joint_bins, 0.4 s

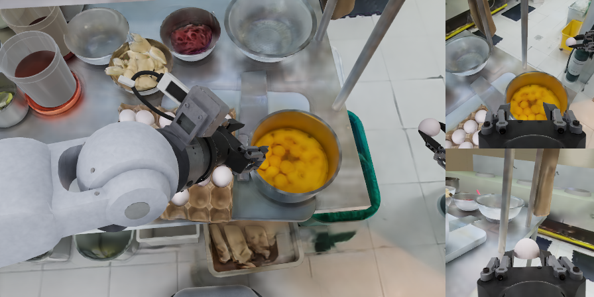R joints -106 34 84 97 47 -14 -53, 439 -519 148, 87 37 -32, 43 -89 14, 42. L joints 90 59 -97 -122 -161 32 -30, 369 -106 318, 43 -53 -73, -77 -64 1, 56. Camera 118 -36 865, 39 -3 -92, -7 -100 0

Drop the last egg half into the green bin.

137 126 81 108 124 133 156 0 124 129 132 128 128 127 131 161
